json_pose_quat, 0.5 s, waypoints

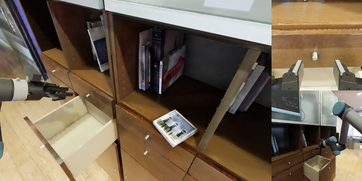R 645 36 13, 84 -6 -54, -5 -100 4, 39. Camera 458 -510 430, 59 49 -64, 64 -77 0
{"arm": {"position": [0.645, 0.036, 0.013], "rotation": [0.027, 0.879, -0.012, 0.476], "gripper": 0.039}}

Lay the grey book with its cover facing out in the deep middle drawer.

{"arm": {"position": [0.706, 0.073, 0.118], "rotation": [0.006, 0.710, 0.005, 0.704], "gripper": 0.040}}
